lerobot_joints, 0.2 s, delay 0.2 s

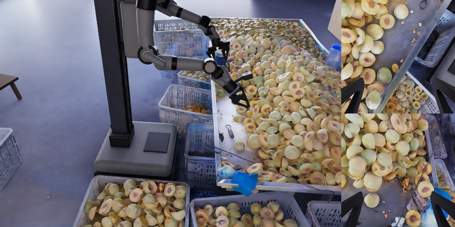R joints 5 13 0 -96 0 40 0, 596 -276 715, 74 -12 -66, 1 -98 19, 89. L joints -1 48 -15 -100 -1 29 -48, 492 257 682, 28 -41 -87, -82 -57 1, 89. Torso joints 600. Base. Camera 377 -1493 1461, -9 82 -56, 99 11 0
{"right_j1.pos": 4.6, "right_j2.pos": 13.5, "right_j3.pos": 0.1, "right_j4.pos": -96.4, "right_j5.pos": 0.3, "right_j6.pos": 40.3, "right_j7.pos": 0.0, "right_grip.pos": 99, "left_j1.pos": -0.5, "left_j2.pos": 48.2, "left_j3.pos": -15.1, "left_j4.pos": -99.7, "left_j5.pos": -0.6, "left_j6.pos": 29.1, "left_j7.pos": -48.2, "left_grip.pos": 99, "t1.pos": 600.0, "forward.pos": 0.0, "left.pos": 0.0, "turn_left.pos": 0.0}

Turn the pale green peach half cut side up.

{"right_j1.pos": 4.6, "right_j2.pos": 13.5, "right_j3.pos": 0.1, "right_j4.pos": -96.4, "right_j5.pos": 0.3, "right_j6.pos": 40.3, "right_j7.pos": 0.0, "right_grip.pos": 99, "left_j1.pos": -0.5, "left_j2.pos": 48.2, "left_j3.pos": -15.1, "left_j4.pos": -99.7, "left_j5.pos": -0.6, "left_j6.pos": 29.1, "left_j7.pos": -48.1, "left_grip.pos": 100, "t1.pos": 600.0, "forward.pos": 17.9, "left.pos": 4.4, "turn_left.pos": 0.0}
